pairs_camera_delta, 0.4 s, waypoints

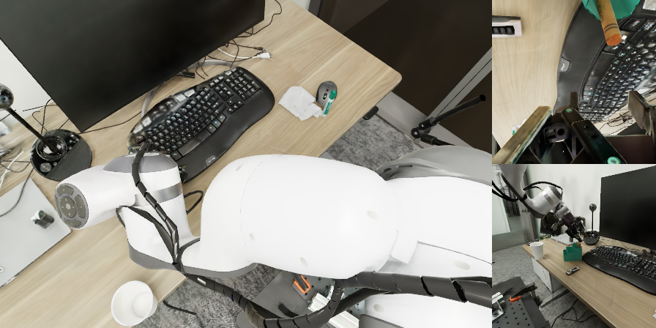R -182 -6 778, 20 -19 96, -83 -55 6, 56. Camera 857, 1 -45 -89

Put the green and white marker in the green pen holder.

position x=+168 y=-76 z=+23 rotation rx=-10.5 ry=+0.3 rz=+27.4 grip=-1
